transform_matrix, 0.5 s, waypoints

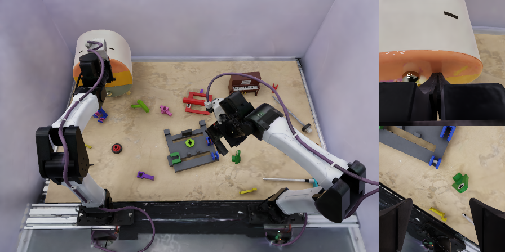R 213 -127 180, 30 27 -91, 65 -76 -1, 84. L 516 327 214, 94 8 -34, 9 -100 0, 0. Camera -162 13 966, 49 -1 -87, -1 -100 0
right matrix: 0.695 0.653 0.303 0.213 0.594 -0.758 0.271 -0.127 0.406 -0.009 -0.914 0.180; gripper: 0.084
left matrix: 0.342 0.089 0.935 0.516 0.034 -0.996 0.083 0.327 0.939 0.003 -0.344 0.214; gripper: 0.000

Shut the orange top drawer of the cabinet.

right matrix: 0.740 0.603 0.299 0.256 0.582 -0.796 0.166 -0.187 0.338 0.051 -0.940 0.165; gripper: 0.031
left matrix: 0.355 0.091 0.931 0.480 0.034 -0.996 0.085 0.322 0.934 0.001 -0.356 0.211
